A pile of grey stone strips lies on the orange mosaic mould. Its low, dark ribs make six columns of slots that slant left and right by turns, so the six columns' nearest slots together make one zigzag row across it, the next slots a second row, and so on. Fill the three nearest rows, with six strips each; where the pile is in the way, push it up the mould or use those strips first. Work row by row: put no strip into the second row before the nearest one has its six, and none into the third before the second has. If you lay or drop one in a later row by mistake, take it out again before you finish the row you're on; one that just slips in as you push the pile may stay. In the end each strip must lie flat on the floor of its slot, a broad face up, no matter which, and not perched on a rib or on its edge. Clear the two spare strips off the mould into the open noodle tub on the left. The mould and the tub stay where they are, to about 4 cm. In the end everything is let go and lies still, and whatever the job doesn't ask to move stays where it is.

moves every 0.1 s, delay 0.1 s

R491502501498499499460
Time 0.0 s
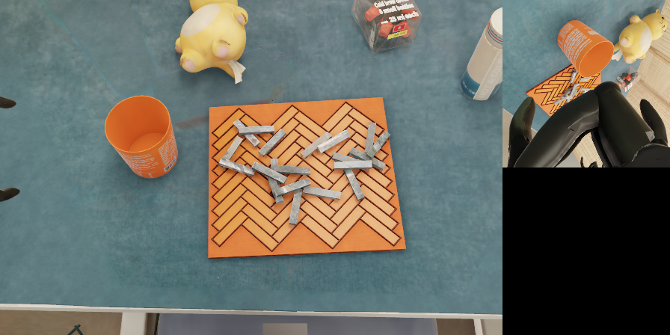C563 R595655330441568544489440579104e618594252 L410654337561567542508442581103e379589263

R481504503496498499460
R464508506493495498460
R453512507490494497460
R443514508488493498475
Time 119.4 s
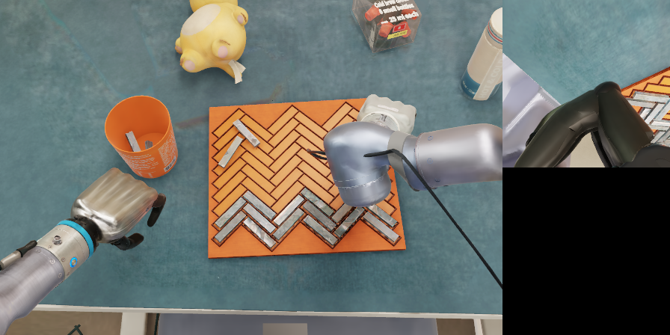C563 R531702360446584500531520593020e562608309 L447691321528594481555500583018e383598275

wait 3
R499506500
R499513500
R499515499
R500513499
R500509500
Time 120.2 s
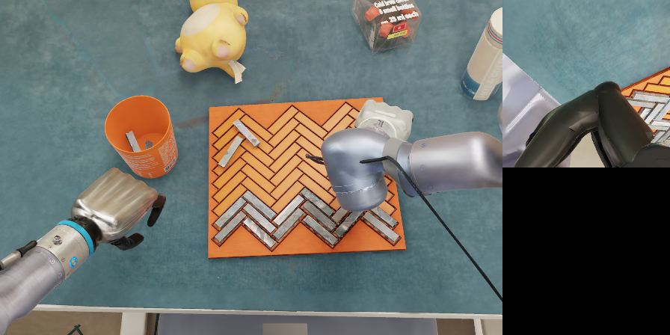C563 R531706360446584500531520593020e560610308 L447691321528594481555500583018e383598275

R500507499
R501504499
R501502500
hold
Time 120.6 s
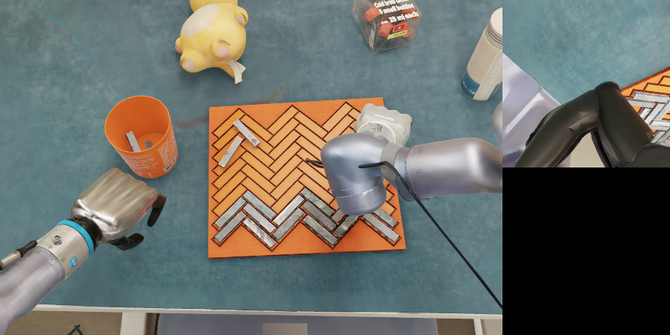C563 R531708360446584499531520593020e560612308 L447691321528594481555500583018e383598275

hold
hold
R500501500500500500482
R500501500500500500482
R500501500500500500494
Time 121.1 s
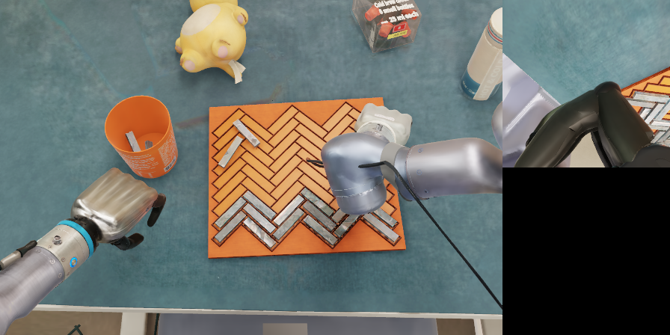C563 R531709360446584500531520593011e560611308 L447691321528594481555500583018e383598275

R500500500500500500494
R500500499500500500494
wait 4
R499492499
R498484499500498500494
R491481497503489499494
R484482492505481499494
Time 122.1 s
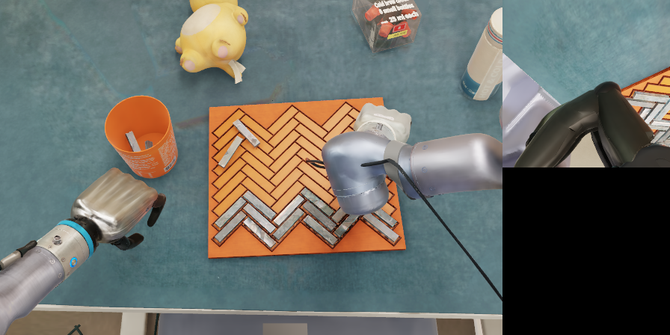C563 R529705359446584497527520594011e561609308 L447691321528594481555500583018e383598275

R479488486505475500494
R478491487506472500494
R476495485506471500494
R476497485506471500494
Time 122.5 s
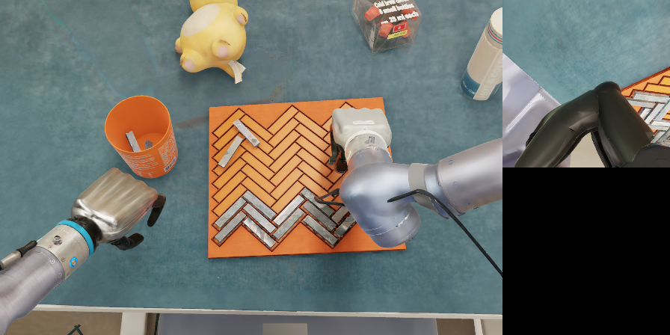C563 R520701353450585484492514599011e566606309 L447691321528594481555500583018e383598275

R476499484506471499494
R476500484507471499494
R475503483506470500494
R476505483506470500494
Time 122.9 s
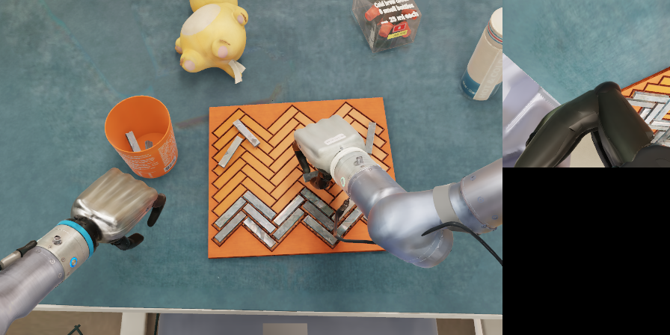C563 R509701346460587472452506587011e570605308 L447691321528594481555500583018e383598275

R479507486506473499494
R480509487505475499494
R484511488504481500494
R489513490503486499494
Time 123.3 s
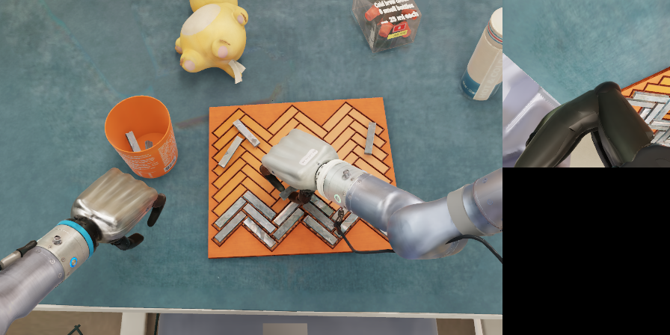C563 R500704340471589466424500564011e572607307 L447691321528594481555500583018e383598275

R494511495502492499494
R497508498501496500494
R499505500
hold
